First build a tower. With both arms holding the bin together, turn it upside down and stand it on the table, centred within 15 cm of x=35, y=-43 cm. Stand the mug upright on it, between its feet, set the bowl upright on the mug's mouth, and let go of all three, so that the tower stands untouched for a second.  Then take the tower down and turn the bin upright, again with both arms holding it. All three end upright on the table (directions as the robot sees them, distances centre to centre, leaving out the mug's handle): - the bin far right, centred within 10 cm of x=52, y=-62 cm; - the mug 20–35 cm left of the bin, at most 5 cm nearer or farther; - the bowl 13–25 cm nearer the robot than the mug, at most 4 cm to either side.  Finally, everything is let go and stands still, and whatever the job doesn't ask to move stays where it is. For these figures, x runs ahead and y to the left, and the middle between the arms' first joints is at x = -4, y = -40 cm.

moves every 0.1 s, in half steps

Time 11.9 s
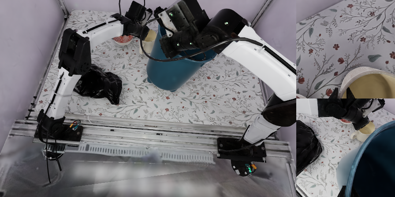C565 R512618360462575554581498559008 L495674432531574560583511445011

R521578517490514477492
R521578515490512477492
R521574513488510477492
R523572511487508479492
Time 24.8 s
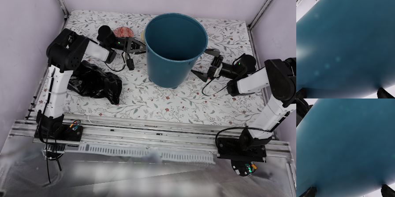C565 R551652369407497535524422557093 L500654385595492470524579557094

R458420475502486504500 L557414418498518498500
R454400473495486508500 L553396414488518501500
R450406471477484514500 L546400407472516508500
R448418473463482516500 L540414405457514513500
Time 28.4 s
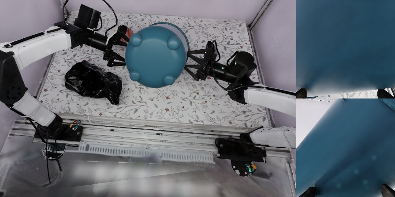C565 R536636357409503542507599510093 L483637364591539487488493401094

R437474432455464513500 L538452437441530490500
R437474432459464513500 L536454442441528488500
R438480434461464515500 L535464448441526484500
R440484436463466516500 L533472456441524482500
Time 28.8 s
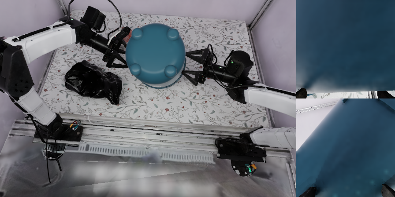C565 R535640356410511541503598480094 L482642361587544476492464407094

R440492440465466516500 L532480462441522480500
R442498444465466516500 L532486466441520480500
R444504447469468516500 L532484470444518476500
R446502447473468518500 L532480474448514473500
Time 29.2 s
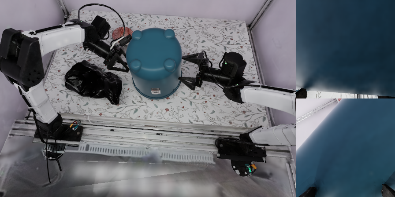C565 R532648355409519537499588452094 L480654358582543462499436423094

R451494449481468517500 L535468480458512469500
R453486451487468517500 L537458486464510464500
R457482453499470516500 L539448487475510460500
R459486453505470514500 L539452485483510459500
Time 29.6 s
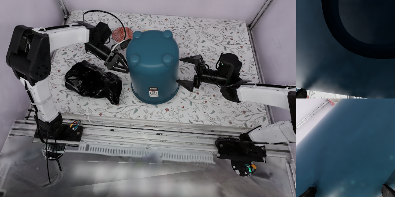C565 R531651355408520535496581442094 L479658358581540457502425434094

R461492450509470511500 L541456483489510461500
R463498450511470509500 L543462481493510460500
R465504448508472507500 L545468481493512460500
R466510446508472505500 L545474479494512462500
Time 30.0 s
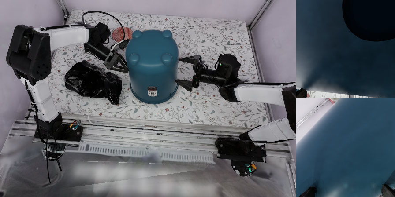C565 R530652356408518534494581442094 L478659359582539458503424435094

R468516446504474502500 L547478479496512464500
R468520446504474500500 L547480477496512464500
R470526446502474500500 L547484477498512466500
R470532446500474498500 L547486477498514466500
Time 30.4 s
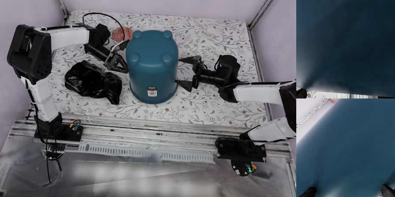C565 R530653356407517534493581442094 L478660359582539458503424436094

R470530446500474498500 L547482477498514466500
R470528444500474496500 L547480477498514466500
R470526444498474496500 L546474475500514466500
R470526442498474496500 L548472475500514466500
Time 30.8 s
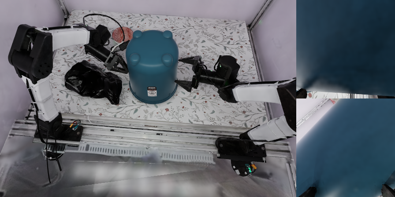C565 R530653356407516534493581442094 L478661360582538458503423437094

R470526442498474496500 L546472475500514466500
R472526442498474496500 L548472475500514466500
R472526442498474496500 L548472475500514466500
R470526442498474496500 L548472475500514466500
R481522457500478506500 L549472485503512480500
R492516474505482516500 L550472493506508494500
R501520480503486514500 L544480495504506500500
R507516484503490510500 L536486496502506502500
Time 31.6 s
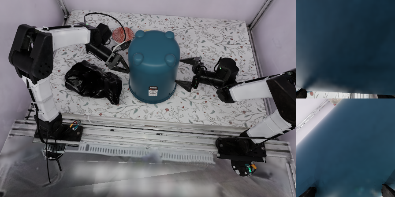C565 R532657358407512534489581442094 L479662360580543458508423437094

R511506481502494504500 L520490497500504500500
R517504485502498502500 L502496500498500502500
R529504490 L488496507
R540504491502502502500 L477496514498496498500
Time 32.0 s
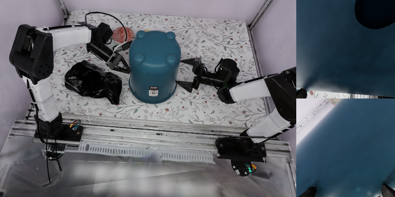C565 R533657358407511534489580442094 L479662360579545458510423437094

R541498489 L466476534500496494500
R535490484 L457458553501494492500
R525478480 L458450589514492495495
R521472479504496502500 L463454607526490500495
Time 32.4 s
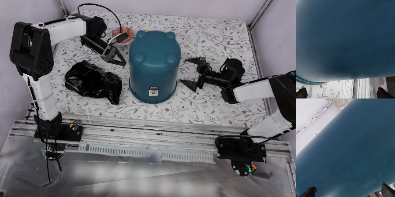C565 R538655358407510536487581443094 L474657370581545463511426433092

R517486481 L478468626541484511483
R511500481 L491482639551480521486
R509510483 L518494649560474528477
R507508486 L541504662566470532485
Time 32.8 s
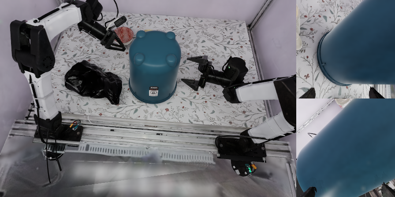C565 R539653358407509535487581443094 L473653388578560483523446419067

R507508486 L553510667570462532477
R507506486 L565512668572458531486
R507506488 L567514670572454529478
R505502490 L564508678574450525486
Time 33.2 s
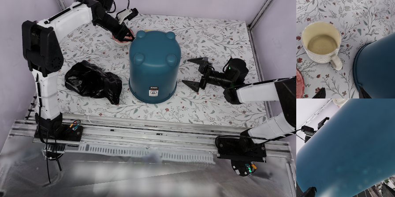C565 R539654356407510535487580442094 L482657407567573514541479411041

R504500496 L557518669568452522486
L550524651561456516494
L540528618545468509500
L532526590532476502500
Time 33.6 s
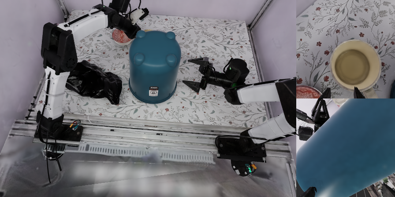C565 R540654356407510534488581443094 L490665422554575537554503416031

L518502565524484494500
L511478549519488491500
L508466538517492491500
L508468532513494491500
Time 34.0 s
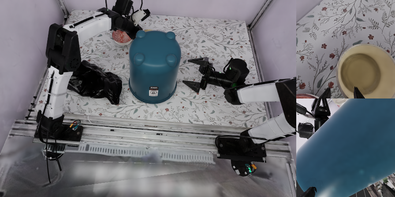C565 R540654356407510534488581443094 L491669427551574543557508419031

L508470528513494491500
L510470527511496491500
L508472526511496491500
L505478518508498493500
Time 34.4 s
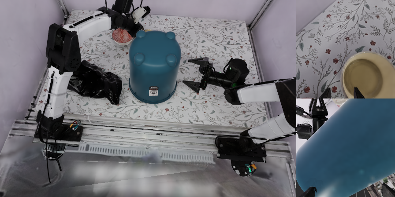C565 R540654356407510534488581443094 L492666429553570547559510420031

L503492510
hold
hold
L498504500
L498504500
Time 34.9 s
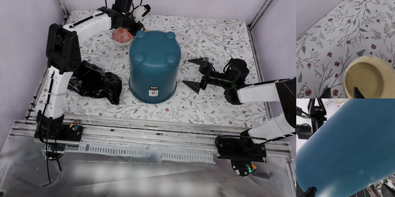C565 R540654356407510534488581443094 L493665430553569549559510420031

L498504498
L500504498
L500504496
L500504496
L500502496
L498502498
L498504498
L498504498
L500502496
L500502496
L500502496
L498502498
L508518503
L519534509
L527546514
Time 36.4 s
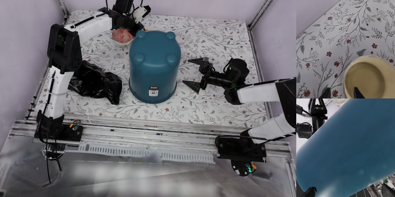C565 R540654356407510534488581443094 L493667431553570548559510420031

L529548520
L529532518
L525522514
L517520509502498500490
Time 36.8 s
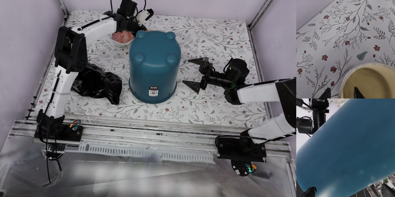C565 R540654356407510534488581443094 L497673433554569547558510419029

L511518509502498502490
L504516506500496502486
L500516506500496502492
L498516504500496502495
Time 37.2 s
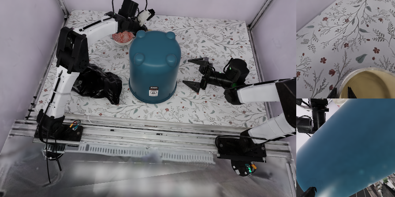C565 R540654356407510534488581443094 L498673433555569548558510419014

L496516504
L496516504
L498516504
L498516502498498502486
